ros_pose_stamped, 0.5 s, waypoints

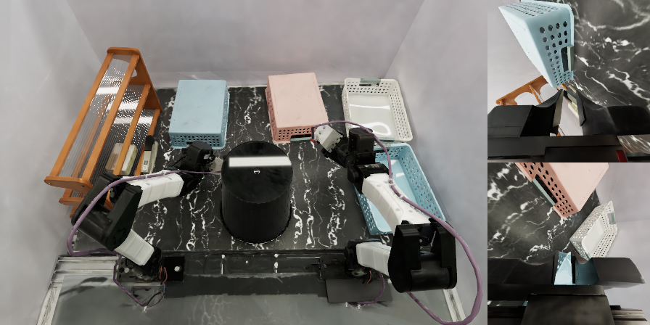R 348 -299 130, 80 10 -58, 53 -57 63, 26. L 368 206 78, 78 2 -62, -62 4 -78, 25. Camera -180 4 940, 51 2 -86, -1 -100 -2
right_pose: {position: {x: 0.3478, y: -0.2995, z: 0.1302}, orientation: {x: 0.778, y: 0.432, z: 0.423, w: 0.168}}
right_gripper: {position: 0.0263}
left_pose: {position: {x: 0.3684, y: 0.2057, z: 0.0785}, orientation: {x: -0.626, y: 0.646, z: -0.295, w: 0.321}}
left_gripper: {position: 0.0254}

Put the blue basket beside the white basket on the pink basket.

right_pose: {position: {x: 0.2887, y: -0.3302, z: 0.1403}, orientation: {x: 0.852, y: 0.245, z: 0.460, w: 0.055}}
right_gripper: {position: 0.0265}
left_pose: {position: {x: 0.3714, y: 0.2018, z: 0.1332}, orientation: {x: -0.631, y: 0.629, z: -0.314, w: 0.328}}
left_gripper: {position: 0.0263}
